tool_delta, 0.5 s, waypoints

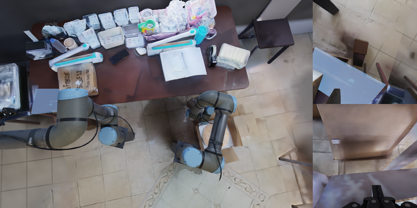R 493 1642 380, 5 83 55, 97 -18 18, 0. L -848 920 93, 0 100 0, -81 0 -59, 87. Camera 1258, 0 98 20, 100 0 0

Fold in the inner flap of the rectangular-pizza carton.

R470502501505494499500 L500500500500500500501
